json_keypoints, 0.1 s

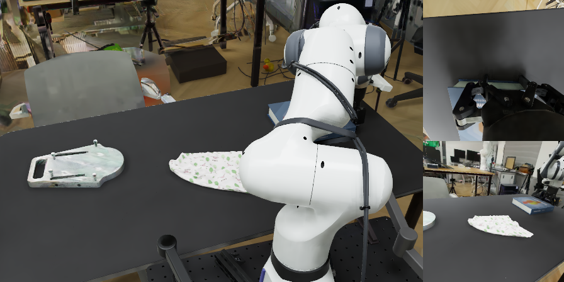R 601 -457 8, 6 -3 -100, -100 -3 -6, 88. Camera -506 307 896, 77 -19 -61, -24 -97 0
{"arm": {"points": [594.5, -453.1, 127.2, 655.1, -455.8, 10.5, 547.6, -458.6, 4.5]}}

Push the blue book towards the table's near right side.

{"arm": {"points": [575.4, -399.2, 132.1, 629.1, -403.6, 12.2, 521.9, -393.8, 12.1]}}
